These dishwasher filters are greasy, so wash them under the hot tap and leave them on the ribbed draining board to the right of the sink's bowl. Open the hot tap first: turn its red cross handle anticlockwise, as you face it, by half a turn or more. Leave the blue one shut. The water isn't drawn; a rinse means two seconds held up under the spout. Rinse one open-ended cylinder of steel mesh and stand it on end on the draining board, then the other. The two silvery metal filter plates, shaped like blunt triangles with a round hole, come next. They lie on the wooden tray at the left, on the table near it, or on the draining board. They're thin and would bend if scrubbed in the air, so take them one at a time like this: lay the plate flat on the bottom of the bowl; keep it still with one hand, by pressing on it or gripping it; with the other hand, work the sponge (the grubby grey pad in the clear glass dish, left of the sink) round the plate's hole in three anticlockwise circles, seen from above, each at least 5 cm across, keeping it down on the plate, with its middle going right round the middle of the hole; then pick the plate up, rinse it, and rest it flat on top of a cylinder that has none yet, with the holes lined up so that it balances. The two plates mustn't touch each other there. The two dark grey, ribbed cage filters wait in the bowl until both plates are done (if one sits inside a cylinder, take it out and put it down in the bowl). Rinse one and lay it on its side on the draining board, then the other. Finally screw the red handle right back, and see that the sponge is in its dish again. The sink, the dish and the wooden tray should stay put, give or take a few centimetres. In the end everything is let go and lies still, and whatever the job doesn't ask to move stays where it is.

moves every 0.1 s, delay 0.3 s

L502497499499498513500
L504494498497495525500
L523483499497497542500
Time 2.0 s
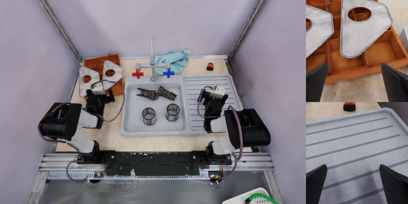C561 R578691367531516594595498469088 L416691377494515599600505505087

L536471501498498553500
L548460504501501559500
L551456503502501562500
L550460503501500563500
L551467502499500563500
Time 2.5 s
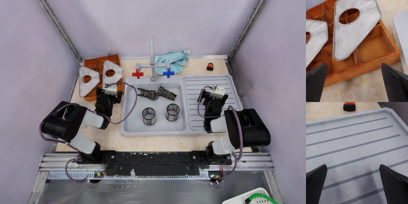C561 R578691367531516594595498469088 L430686377494513599589546499087

L552471502498500562500
L554471502499501561500
L550474502500501553500
L546478502500502546500
L533485501500501532500
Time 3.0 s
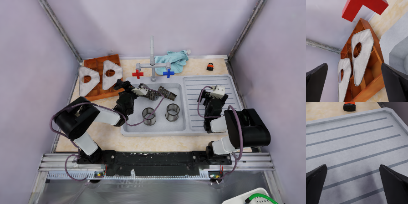C561 R578691367531516594595498469088 L455673378497504600539592498087

L524489501500501521500
L513494500500500512500
L507498500500500507500
L504500500499499505500
L504500500
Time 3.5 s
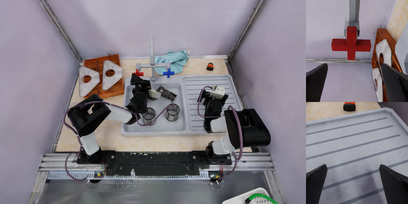C561 R578691367531516594595498469088 L469667379500501600503600499087

L504499500
L504499500
L504500500
L503501500
L502501500
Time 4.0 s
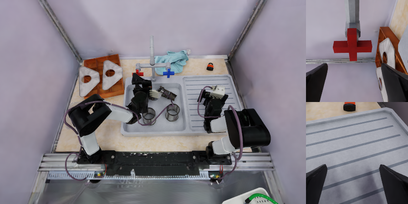C561 R578691367531516594595498469088 L469666379499501600499600499087

hold
hold
hold
hold
L500499512500501500500
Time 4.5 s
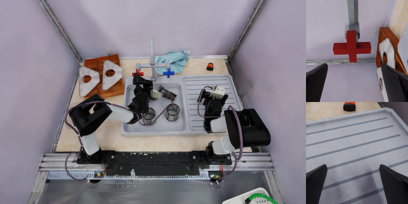C561 R578691367531516594595498469088 L470667379499502600498600498087

L500499525500502500500
L498499533
L496500536500501500500
L496501528
L499501519500502500500
L501501511
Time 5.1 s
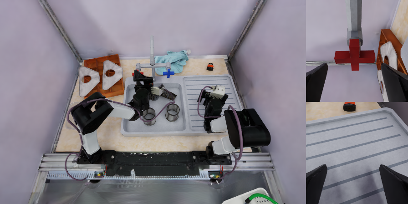C561 R578691367531516594595498469088 L469666386497501600499600499087

L501501506
L502501505
L501501504
L501501503
L501501503
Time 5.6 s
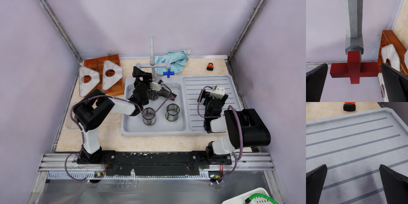C561 R578691367531516594595498469088 L469666390497501600499600499087

L501500503
L499500502
L499500502
hold
hold
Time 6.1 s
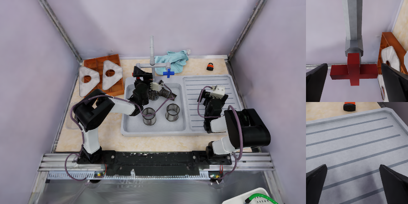C561 R578691367531516594595498469088 L469666391499501600499600499087

L500500500500500500460
L500500499500499500460
L500500500500499500469
L500500500500500500482
L499500500500499500482
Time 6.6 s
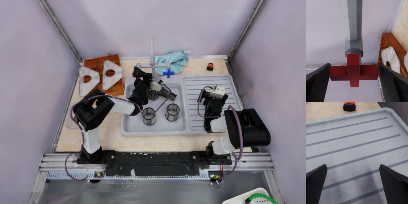C561 R578691367531516594595498469088 L469666391499501600499600499064

L500500499500499500481
L500500499501500482490
L500500500501499463490
L499501500502499443490
L500501500502500429490
L500501499502500421490
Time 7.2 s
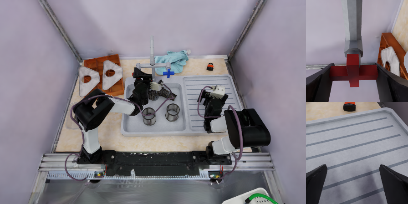C561 R578691367531516594595498469088 L469666391499501600506600499064

L501501499503500417490
L501501499503500415490
L501501499503501414490
L501500499504500413490
L501500499504500413490
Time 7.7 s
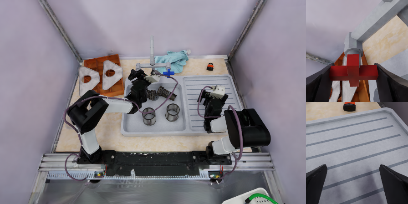C561 R578691367531516594595498469088 L470666391498502600576566500064

L501499499503499413490
L501499499503499413490
L501499499503499413490
L501498499503498413490
L500498499502498413490
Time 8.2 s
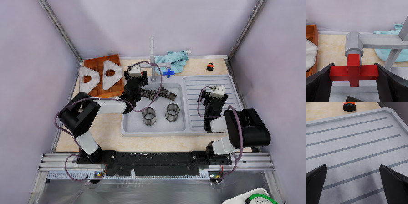C561 R578691367531516594595498469088 L470666391500502600598478500064

L500498499502499413490
L500498499502499417490
L499498499502499421490
L499498499501499433490
L499498499501499444490
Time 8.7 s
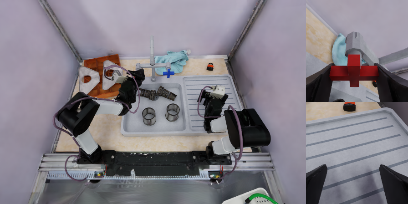C561 R578691367531516594595498469088 L471666391500501600539408501064

L499499499501500462490
L499499499500500476490
L499500499500500486490
L499500499500500492490
L499500499500500495490
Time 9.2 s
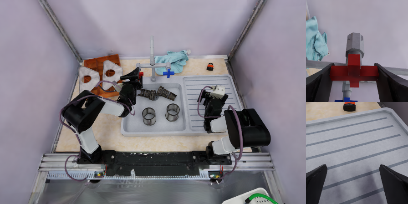C561 R578691367531516594595498469088 L470665391499501600480402501064

L499500499500500496490
L499500499500500496490
R489509492491494499460 L499500499500500497524
R477519485483487498460 L499500499500500497524
R465515479478480498463 L500504489498502500522
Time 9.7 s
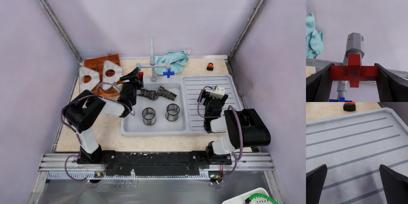C561 R578691367531516594595498469088 L470665391499501600476403501064

R455511476477475497490 L501508479496504505500
R448508474475471497494 L495518479491510515500
R444503475474469496500 L489520484488515523500
R438500472471466496500 L475523507483521534500
R435498467469464495500 L460532526479523542500
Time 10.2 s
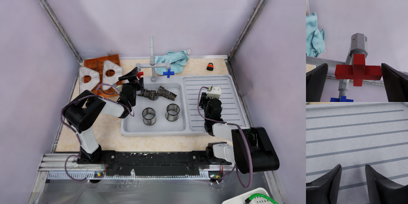C561 R567690361512530594599494489041 L469668389500505600476403505086

R431495463467462494500 L450538538475525549500
R429492460466462493500 L452539538473527553500
R437492466470467493500 L464538523472531555500
R447493471474472493500 L472545509470532557500
R465497480482481494500 L476553496467533558500
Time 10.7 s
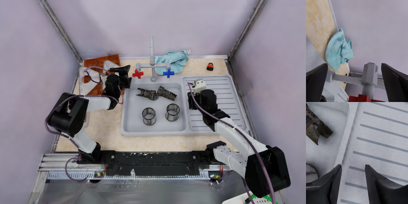C561 R541683355475556579594494534041 L449672403509526596518405524087

R475495488489487496500 L474552491466532558500
R486495493494493498500 L469545495467531557500
R492495496497496499500 L465538499468531556500
R496495498 L464531505472527551500
R496494499 L463526508475524547500
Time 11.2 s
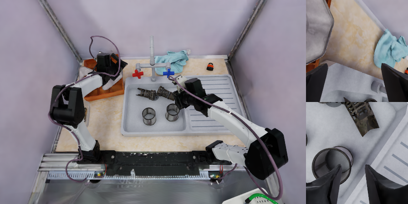C561 R525681350461573557582500557041 L441681412512560579576443531087

R496493501 L470519509482517536500
R495493501 L477511512488512527500
R495493502 L483506503492507518500
R497497501 L488502499495504512500
L490501494497502509500
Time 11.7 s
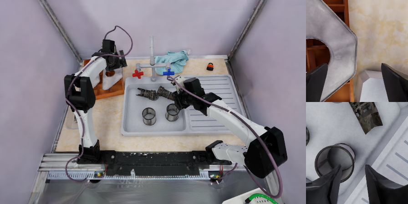C561 R525681349461574555582500557041 L433688422499577564598489515087

L492500495498501507500
L493498497499501506500
L494498497499501505500
L495498498499501504500
L496497499500500503500
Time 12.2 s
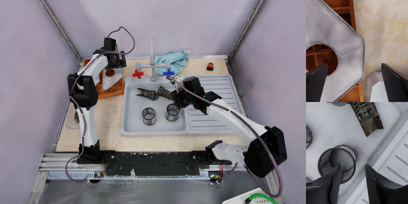C561 R524680349460573555581500559041 L432689422496579561599496512087

L498497500
L499497501
L500497501
L500497501
L501497501
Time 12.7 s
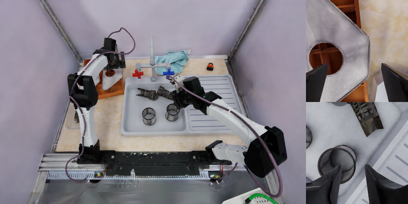C561 R524680349460573555581500559041 L430689421492580560599500512087

L501497501
L501497501
L501498501
L501498501
L501498501
L501498501
L501498501
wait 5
R498506504502500501500
R496512508504500502500
R496523508504500502500
R498534505
R499532502501499500500
R499525501
R499515502501500501500
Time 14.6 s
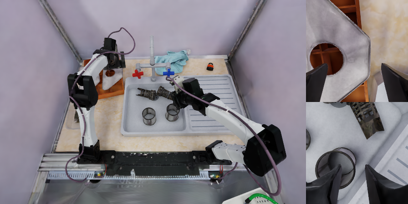C561 R524686350460573556581500559041 L430689422492579560599501512087

R500511501
R500507500
R501506500
R501504500
R501504500
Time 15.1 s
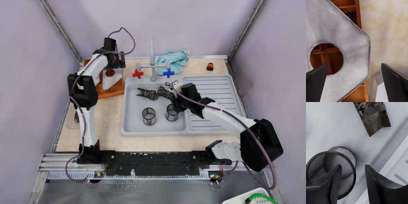C561 R524693350460573555581500559041 L430689422492579560599500512087

R501504499
R501504499
R501504499
R501502500
hold
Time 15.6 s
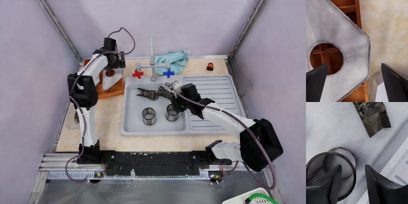C561 R524693350459573555581500559041 L430689422492579560599500512087

hold
hold
hold
R500500499500500499460
R500500499500499499460
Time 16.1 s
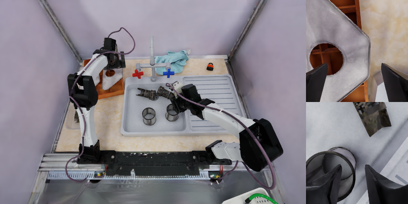C561 R524694350459573556581500559041 L430689422492579560599500512087

R500500499500499499473
R500501499499500499494
R500501499499500499494
R500501499499500499494
R503493494497500498494
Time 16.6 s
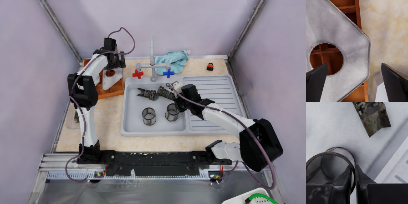C561 R524694350459572556581500559007 L430689422492579561599500512087

R506485490494500497494
R502459495496499499494
R496433502501499502494
R481413520512497510494
R470409531519496516494
R460417539524493520494
R451422546527491524494
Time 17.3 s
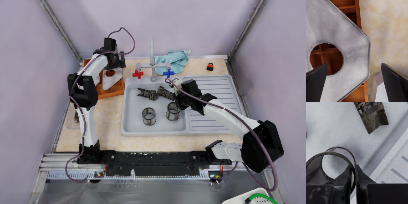C561 R523680352459573555581500559007 L430689422492579561599500512087

R445423552530491526494
R442421554531490527494
R449426548529492525494
R455430541526493523494
R467443528519495518494
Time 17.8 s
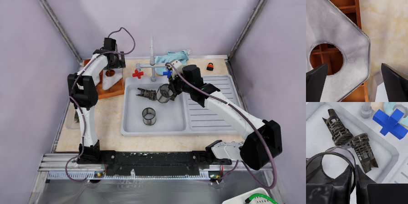C561 R509660367442547566576501565007 L430689422492579561599500512087

R475454519514496513494
R483462511510497510494
R488467506508498508494
R490470503507498507494
R492472502506499506494
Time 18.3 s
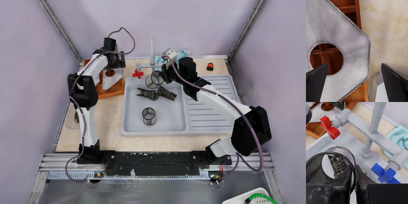C561 R500651378434528570572500569007 L430689422492579561599500512087

R492473502506499506494
R492473502506499506494
R493476502505499506494
R496483501504499504494
R499492500
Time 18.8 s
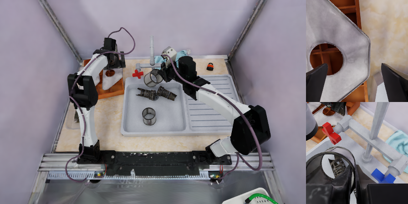C561 R498648379432524570572500570007 L430689422492579561599500512087

R500498499
hold
hold
hold
hold
